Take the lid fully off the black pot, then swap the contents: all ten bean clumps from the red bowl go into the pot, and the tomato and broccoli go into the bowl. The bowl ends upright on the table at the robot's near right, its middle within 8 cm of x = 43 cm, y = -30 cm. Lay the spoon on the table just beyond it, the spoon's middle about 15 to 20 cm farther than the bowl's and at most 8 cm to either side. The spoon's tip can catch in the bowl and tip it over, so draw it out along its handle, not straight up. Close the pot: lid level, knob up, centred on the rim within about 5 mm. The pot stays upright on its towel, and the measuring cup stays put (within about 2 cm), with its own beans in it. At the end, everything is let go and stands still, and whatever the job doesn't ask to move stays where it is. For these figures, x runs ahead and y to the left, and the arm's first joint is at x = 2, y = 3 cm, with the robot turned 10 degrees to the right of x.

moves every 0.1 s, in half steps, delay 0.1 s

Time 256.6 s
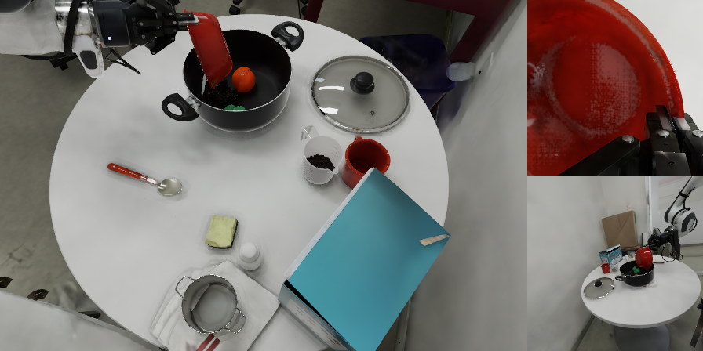C563 R469610384594518527517402505004e370500425

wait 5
R510490504498500510495
R522484507496500518495
R548470515489500540495
R569458524487502558495
R571452528482502574495
R557448529478502583495
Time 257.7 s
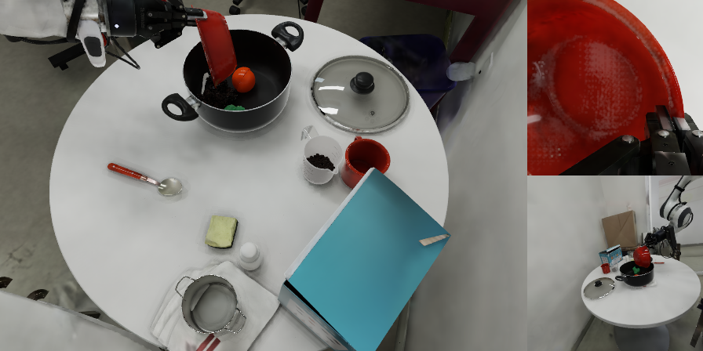C563 R477607385589536528534407512004e378490432

R514462518474504587495
R470478509472502589495
R414502492472502589495
R377520477470502589495
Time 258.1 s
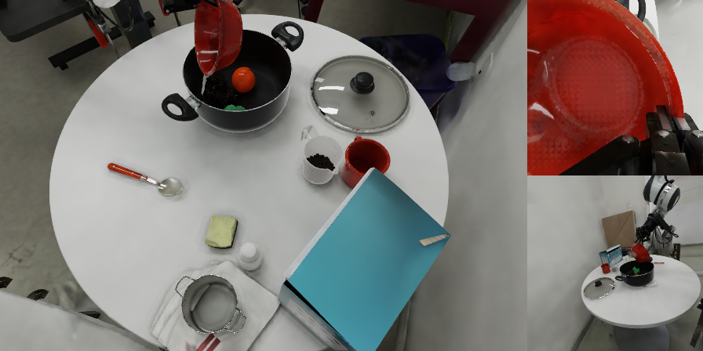C563 R480601387563574523569433527004e392476446

R349540464468502587495
R339552460466500585495
R341562460466498579495
R347570462464496573495
